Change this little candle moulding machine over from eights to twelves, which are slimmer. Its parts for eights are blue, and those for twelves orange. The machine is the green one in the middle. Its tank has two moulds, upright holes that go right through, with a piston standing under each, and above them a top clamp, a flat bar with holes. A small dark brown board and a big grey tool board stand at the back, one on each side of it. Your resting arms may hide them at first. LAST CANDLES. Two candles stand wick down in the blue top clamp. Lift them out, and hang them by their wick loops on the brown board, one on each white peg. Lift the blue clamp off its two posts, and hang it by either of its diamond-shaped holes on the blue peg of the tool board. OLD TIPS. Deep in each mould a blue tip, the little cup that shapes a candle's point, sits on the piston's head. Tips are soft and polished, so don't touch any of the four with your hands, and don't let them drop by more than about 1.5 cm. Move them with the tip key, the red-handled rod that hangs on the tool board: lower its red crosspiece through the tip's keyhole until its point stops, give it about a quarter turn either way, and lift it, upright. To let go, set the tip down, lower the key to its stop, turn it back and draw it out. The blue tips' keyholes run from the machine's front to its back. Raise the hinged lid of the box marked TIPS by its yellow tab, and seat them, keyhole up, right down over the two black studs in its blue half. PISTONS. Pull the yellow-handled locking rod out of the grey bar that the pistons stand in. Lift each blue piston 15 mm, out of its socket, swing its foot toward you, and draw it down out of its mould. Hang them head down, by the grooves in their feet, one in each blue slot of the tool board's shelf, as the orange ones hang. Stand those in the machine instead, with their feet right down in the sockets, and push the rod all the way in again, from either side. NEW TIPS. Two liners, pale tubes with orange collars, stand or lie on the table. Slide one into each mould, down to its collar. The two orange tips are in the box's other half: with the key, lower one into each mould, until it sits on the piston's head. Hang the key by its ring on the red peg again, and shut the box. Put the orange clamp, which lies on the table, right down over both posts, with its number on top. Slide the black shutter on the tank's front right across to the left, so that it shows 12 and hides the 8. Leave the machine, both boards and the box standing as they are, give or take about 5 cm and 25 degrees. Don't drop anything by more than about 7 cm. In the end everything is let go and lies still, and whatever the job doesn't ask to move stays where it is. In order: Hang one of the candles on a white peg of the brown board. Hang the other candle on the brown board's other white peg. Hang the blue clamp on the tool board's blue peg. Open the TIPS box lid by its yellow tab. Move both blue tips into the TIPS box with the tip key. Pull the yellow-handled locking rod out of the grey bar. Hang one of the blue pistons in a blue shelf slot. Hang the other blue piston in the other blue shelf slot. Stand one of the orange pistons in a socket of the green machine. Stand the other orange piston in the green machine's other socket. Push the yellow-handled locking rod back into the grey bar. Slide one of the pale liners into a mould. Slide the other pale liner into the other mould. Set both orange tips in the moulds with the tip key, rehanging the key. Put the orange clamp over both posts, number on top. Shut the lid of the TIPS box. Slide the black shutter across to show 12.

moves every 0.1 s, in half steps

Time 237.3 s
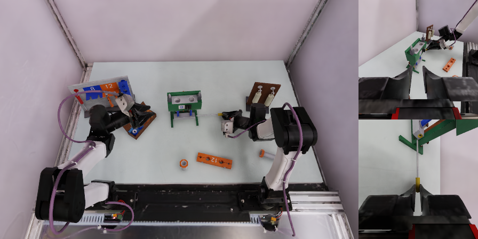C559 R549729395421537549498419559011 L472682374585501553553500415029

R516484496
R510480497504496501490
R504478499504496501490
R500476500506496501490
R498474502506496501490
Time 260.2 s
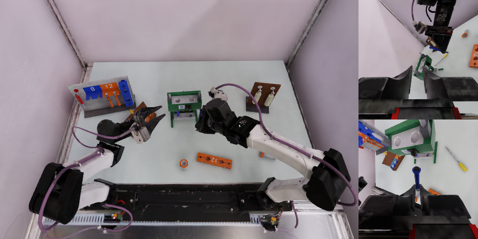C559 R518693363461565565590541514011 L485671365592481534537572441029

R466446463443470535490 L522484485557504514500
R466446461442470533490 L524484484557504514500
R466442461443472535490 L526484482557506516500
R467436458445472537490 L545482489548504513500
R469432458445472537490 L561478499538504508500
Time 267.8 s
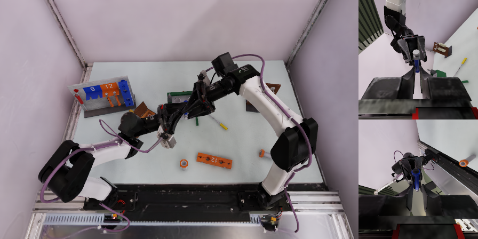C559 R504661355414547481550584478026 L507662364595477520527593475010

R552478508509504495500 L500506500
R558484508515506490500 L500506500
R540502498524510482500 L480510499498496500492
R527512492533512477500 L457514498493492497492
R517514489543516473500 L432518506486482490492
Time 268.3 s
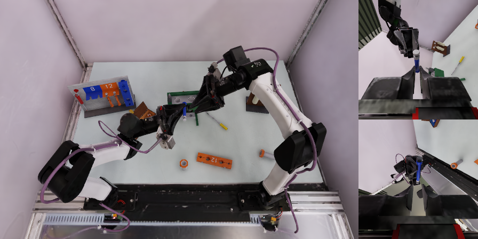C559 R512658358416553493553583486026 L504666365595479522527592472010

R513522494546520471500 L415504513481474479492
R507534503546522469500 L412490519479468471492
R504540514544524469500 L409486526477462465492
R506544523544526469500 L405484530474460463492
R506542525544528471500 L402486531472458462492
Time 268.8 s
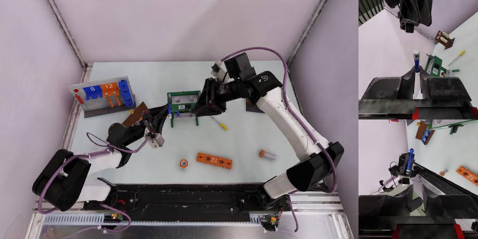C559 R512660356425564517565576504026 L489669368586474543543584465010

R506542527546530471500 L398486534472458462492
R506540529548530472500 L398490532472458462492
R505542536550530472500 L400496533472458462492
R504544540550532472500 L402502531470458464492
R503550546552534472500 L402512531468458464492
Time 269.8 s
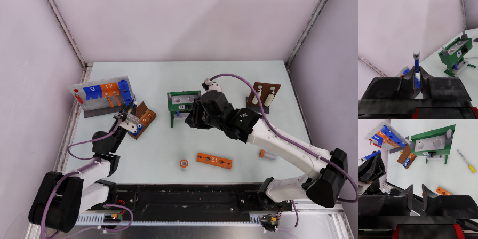C559 R509677359452562562586546520026 L457673378547471583581552473010

R496540555546526483500 L432548520476472473492
R495542547540524484500 L438546517478474477492
R492558544539524480500 L432550518480472475492
R493564548539524480500 L434550516482472474492
R494560543540524482500 L436550516484474476492
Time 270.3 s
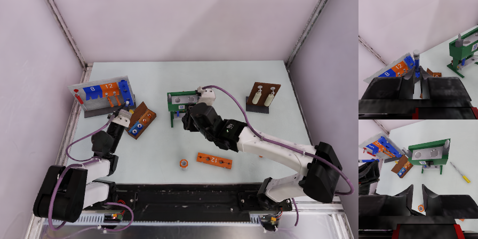C559 R506684365463550578591535521026 L447683382531480593590538478010

R494564541539524480500 L433548514484472476492
R494560541542524482500 L431540514488472475492
R496552539540524484500 L435532512492474477492
R497556537540524482500 L433540512490472475492
R497554537542526482500 L433542512490472475492
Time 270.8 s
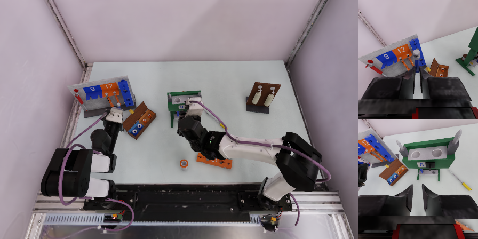C559 R501697371475536590596520519026 L434697385512493599596524490010

R499548533540524484500 L439532513492474477492
R500554528540524482500 L433534514492472477492
R504554528542524482500 L432532518494472477492
R506544525540524486500 L437524522497472478492
R509542523534522487500 L433524526497472478492
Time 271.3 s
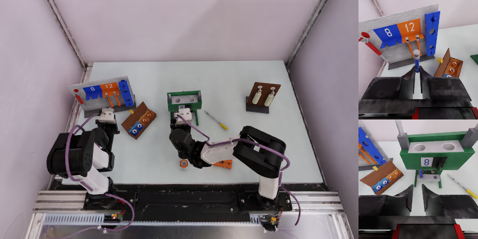C559 R497708376484521596599507515026 L424711386497507600599513502010

R515534520529520492500 L436514532499472480492
R515522520523518494500 L436514532499472482492
R515520518518514497500 L443516535500476484492
R515516518512512498500 L453514535498480486492
R513510518508510501500 L459512535498484488492
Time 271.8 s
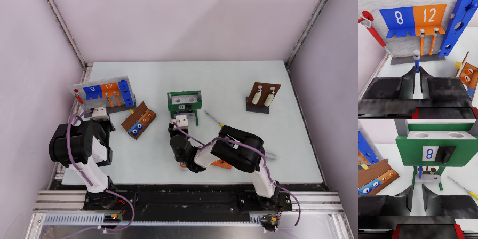C559 R496716379488510599599500512026 L414717390485514598599504515010

R511508517506510501500 L466504531500486490492
R513512518504510501500 L472500530501490494492
R517518518504510499500 L478498528501492496492
R517522516502510498500 L482492529504494497492
R516522514502508498500 L484490529506494497492
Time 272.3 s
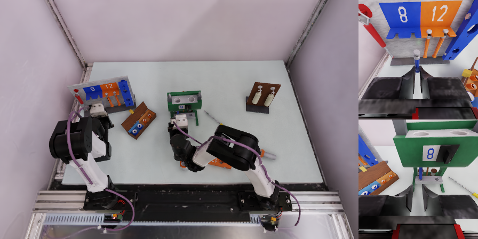C559 R496717381490507599599501510026 L411719394481517597598501519010

R514520514502508498500 L484490529506494499492
R514520514502506498500 L484490529504496499492
R512518512500506498500 L485486524506496499492
R511516508500506498500 L487484518506496499492
R509512505 L488486514506496499492
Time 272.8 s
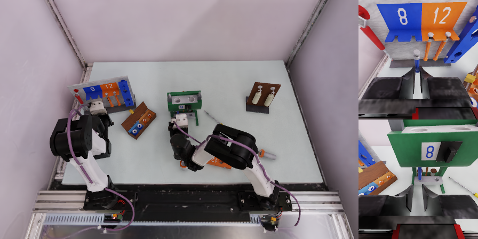C559 R496718383491507599600501509026 L410719397481517597598501519010

R510512502 L490488512504496499492
R512514502 L490488512506496499492
R512514502 L490486512506496499492
R512514502 L490486512506496499492
R510510502 L491488507506496499492
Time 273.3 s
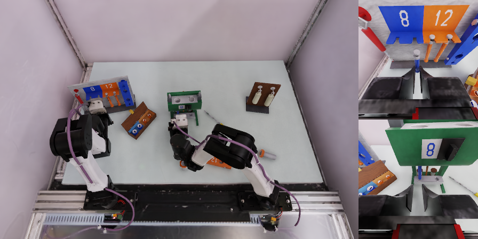C559 R496719383491507599600501509026 L409719398480516597598500520010

R510504502 L495492505
R508500501 L498496502
R506500499 L500494502
R504500499 L500492502
L500492502
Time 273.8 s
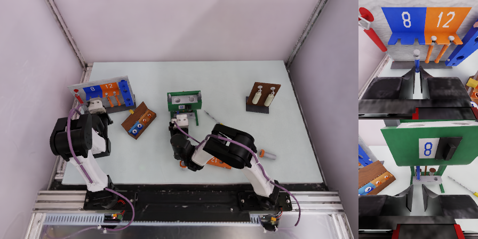C559 R497720384493507600600501507026 L409719399479516596598499522010

L500494502
hold
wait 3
L501500504
L499500506
L498500510
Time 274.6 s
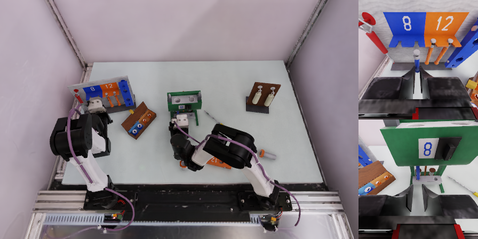C559 R497720384493507600600501507026 L409717399479514597598499522010

L498504510
L496508511
L495512509
L495514509494502501492
L497516509494502501492
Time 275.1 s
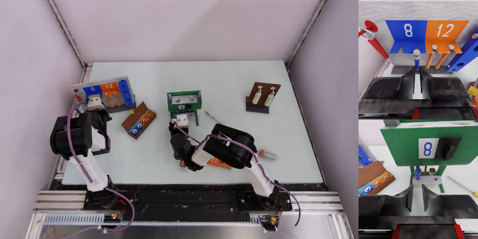C559 R497720384493507600600501507026 L408715402478512597598499522010

L499518504492502499492
L502522500492502499492
L502520498492502499492
L504520497492502499492
L504520497492502499492
L501518496492502499492
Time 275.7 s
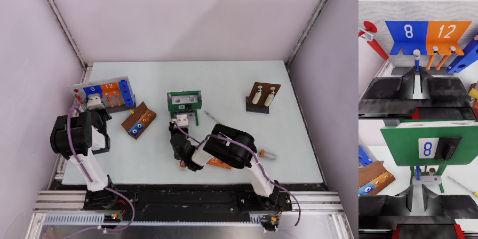C559 R497720384493507600600501507026 L407716403478512597597499522010

L503518495492502499492
L502514498494502501492
L504508497
L502504500
hold
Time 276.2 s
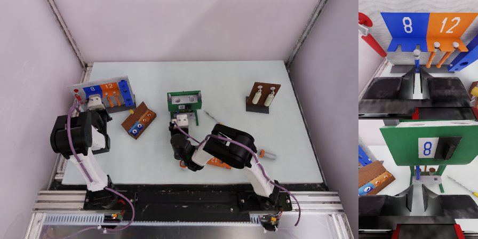C559 R497720384493507600600501507026 L407718403478515596598499522010

hold
hold
hold
hold
L500498502
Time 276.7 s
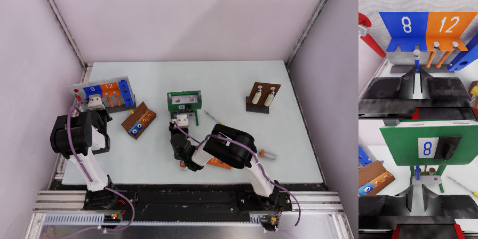C559 R497720384493507600600501507026 L407718403479515597598500521010

L501498506
L499498508
L500496510
L500496512
L502496512
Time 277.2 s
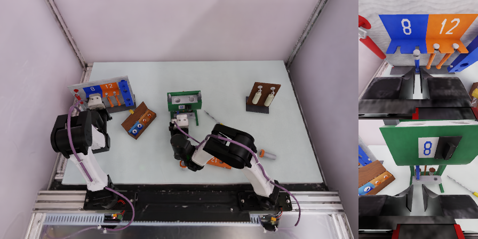C559 R497720384493507600600500507026 L407718404479515597598500521010

L502500512
L501502510
L501502506
L503502504
L502502502
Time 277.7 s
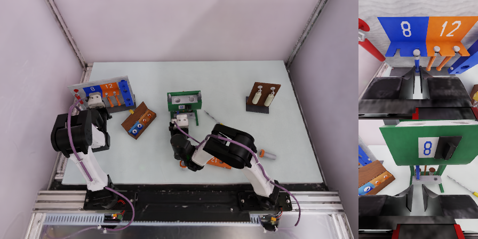C559 R497720384493507600600500507026 L407718405479515597598500521010

L504502501
hold
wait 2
L499500506
L500500510
L500500514
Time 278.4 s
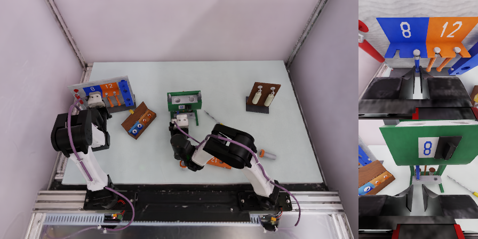C559 R497720384493507600600500507026 L407718406479515597598500521010

L500502514
L501502510
L503502504
hold
hold
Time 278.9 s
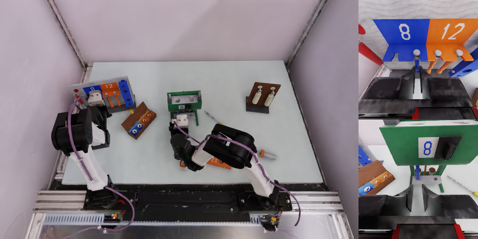C559 R497720384493507600600500507026 L406718408479515597598500521010

hold
hold
hold
hold
hold
hold
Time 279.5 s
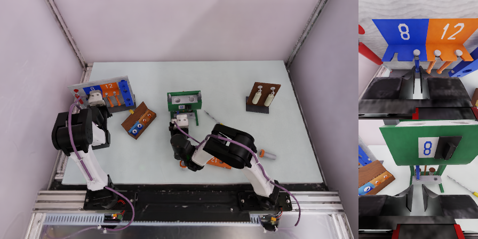C559 R497720384493507600600500507026 L407718408478515596598500522010

R500500512 L502500500500500498518
R500500526 L502500500500500498518
R497500537 L502500500500500500516
R497500545
R489500546 L504498475
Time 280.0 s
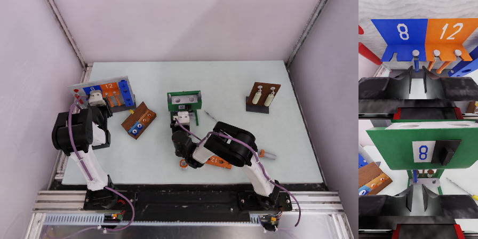C559 R499720387494507600600500506026 L407718408479515597598500522027

R484502545 L507494452
R485504533 L516490431500502500500
R487504522 L523472424504504501500
R488502514 L541446439512518502500
R487500510 L561438450514530500500
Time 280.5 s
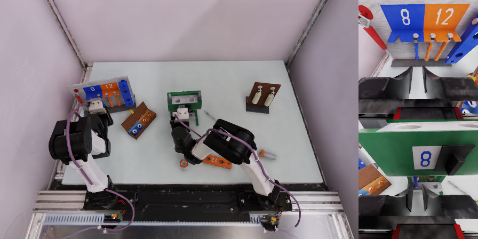C559 R498720391494508600600500506026 L410717396480518596598500520027

R489498510 L558448467512530500500
R491500509 L572456471508540499500
R497500507 L582470469502546500500
L572486469498540498500
L580482468498544500500
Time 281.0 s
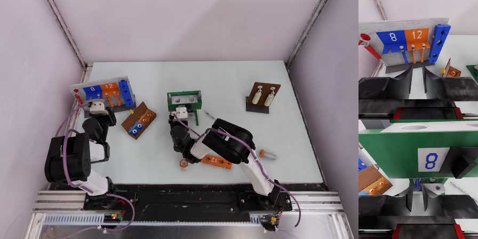C559 R497720393493507600600500507026 L421706393499509600600498501027

L584482465498548500500
L574494467496542501500
L580488464498546500500
L585490461496548501500
L573498463494542499500
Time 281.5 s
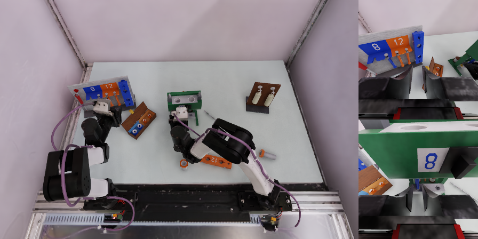C559 R497720393493507600600500507026 L433700389522506597598498478027

L579486460498544500500
L581484460498548500500
L572492465496540501500
L576482464498544500500
L580474466500546500500
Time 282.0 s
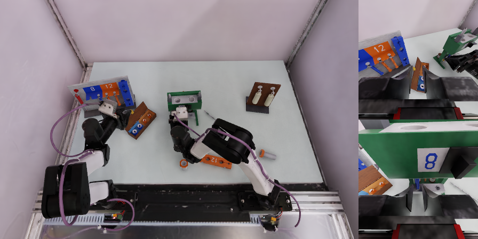C559 R497720393493507600600500507026 L443696384541505591591497459027

L567476474500540500500
L571464473504544501500
L574460471504546499500
L565466474504540499500
L567462472506542499500
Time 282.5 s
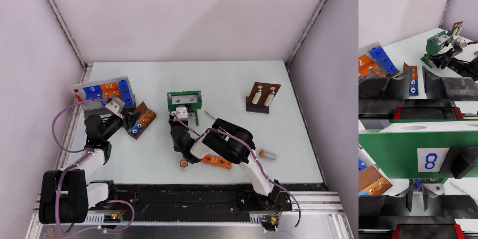C559 R497720393493507600600500507026 L457690380563504578578497438027

L562466470504540499500
L562464470504540499500
L547472477504530499500
L539476478504526499500
L532480481502522500500
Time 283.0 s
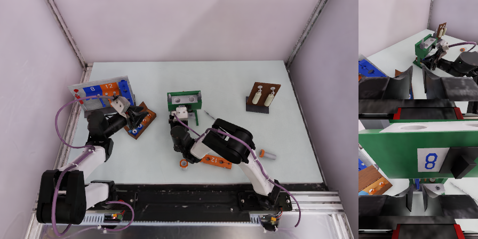C559 R497720393493507600600500507026 L465686377574502567567498426027

L534478483502522500500
L530476485502522500500
L526482486502520500500
L522486487500518500500
L522490487500516500500
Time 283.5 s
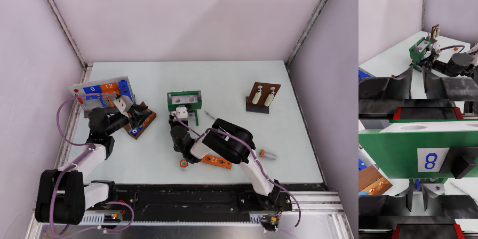C559 R497720393493507600600500507026 L470683375580500559559500420027

L524490486500516500500
L521492489500514500500
L515494492498512500500
L507496495498508500500
L506500497498506500500
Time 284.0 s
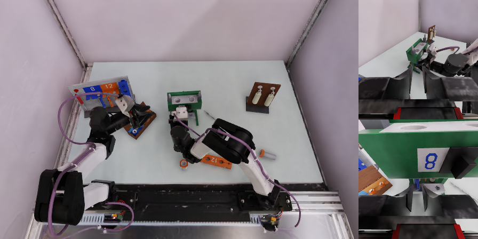C559 R497720393493507600600500507026 L472681374583500556556501417027

L506502497496506501500
L506502497496506501500
L504500497
hold
hold
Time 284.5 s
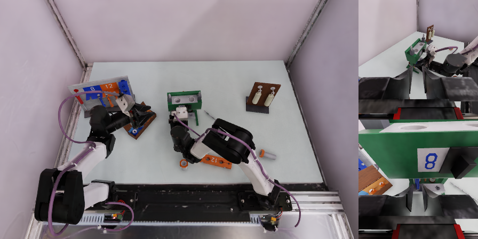C559 R497720393493507600600500507026 L473681373584501554554500416027

hold
hold
hold
hold
R500498500500500500474
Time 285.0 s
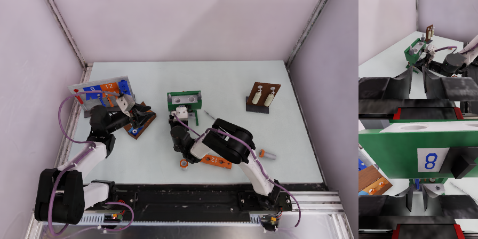C559 R497720393493507600600500507021 L473682373585501553553499415027

R500498500500500500474
R500500500500500500484
R500500500500500500490
R500498500500500500490
R500500500500500500490
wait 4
R500494498
R500486498
R500482498
R500476498
R500470498
R500464498
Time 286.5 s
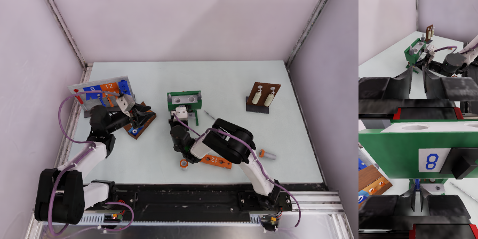C559 R497720393493508599600499507011 L473682373585501553553499415027

R500464498
R500464498
R500468498
R500472498
R500472500
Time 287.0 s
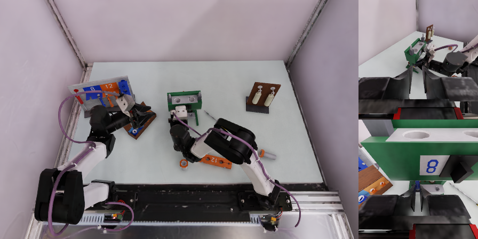C559 R497719392493509599600498507011 L473682373585501553553499415027

R500474500
R500480500
R500494498
R502504500
R504506499
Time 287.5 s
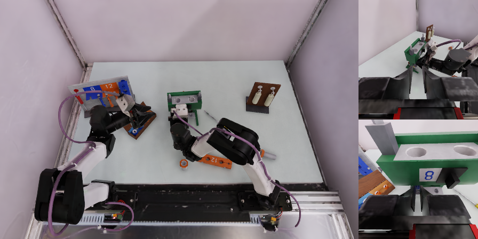C559 R497715393493507599600501507011 L473682373585501553553499415027

R504506499
R502506500
R502506500
R502506500
R502506500
R502506500
R502506500
R501508496496500499490
R503508493491498497490
R502506490484498498490
R502500490480498499490
R498492486476498502490
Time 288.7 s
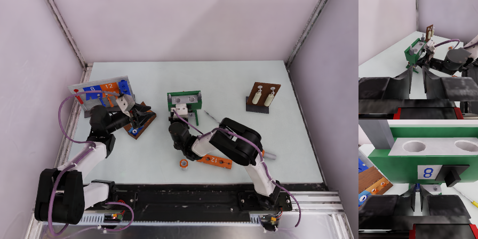C559 R498717392494512599600498506011 L473682373585501553553499415027

R496494486474498502490
R492498487474496502490
R490498487474496504490
R490498489480496503490
R489496494486496504490
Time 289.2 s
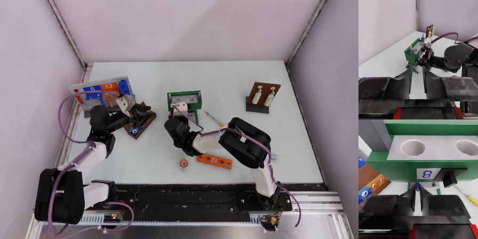C559 R498717389495527596600497506011 L473682373585501553553499415027

R490494498493496505490
R490490500497496507490
R488492500497496509490
R488496500495498509490
R490502500495498509490
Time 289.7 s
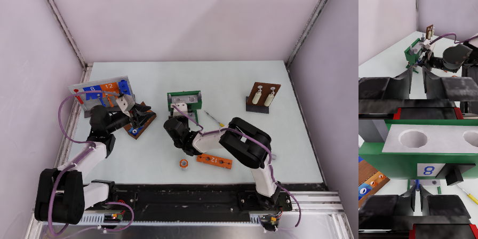C559 R498719388494531595600497507011 L473682373585501553553499415027

R490506500493498507490
R490512498493498507490
R491516497493498505490
R491520497493500505490
R493524497492500503490
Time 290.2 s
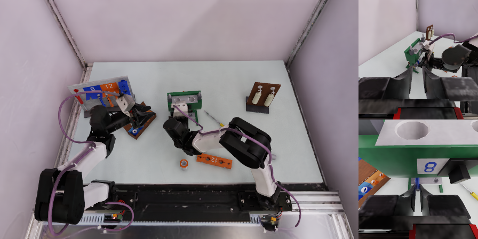C559 R498721388494534594600499507011 L473682373585501553553499415027

R494524499492498501490
R496522499
R494518501
R496516501
R497516490500500500490
